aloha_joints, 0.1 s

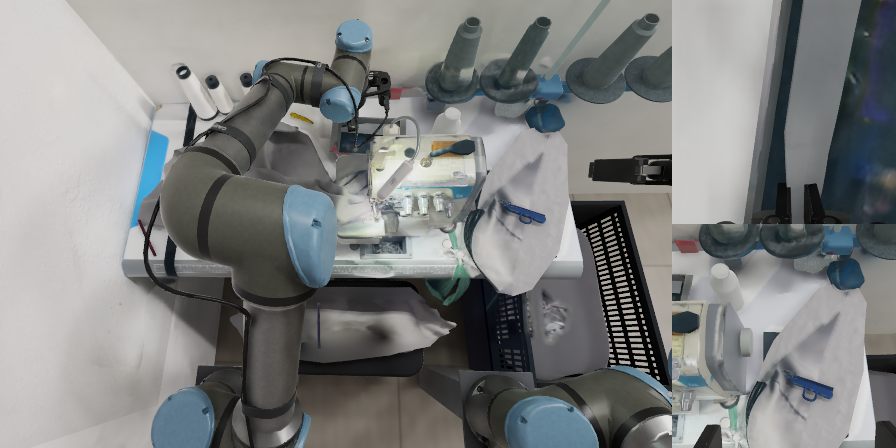R joints -73 -55 -111 -78 84 15, 374 -367 593, 47 0 -88, 0 -100 0, 88. L joints -102 -137 -68 -65 92 73, 723 19 204, 0 1 -100, -100 -7 0, 11. Camera 146 7 1041, 32 6 -95, 1 -100 -6
[-1.784, -2.392, -1.186, -1.130, 1.612, 1.279, 0.12, -1.280, -0.952, -1.945, -1.363, 1.458, 0.259, 1.00]

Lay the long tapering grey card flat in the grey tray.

[-1.783, -2.386, -1.199, -1.116, 1.612, 1.281, 0.29, -1.280, -0.952, -1.945, -1.363, 1.458, 0.259, 1.00]
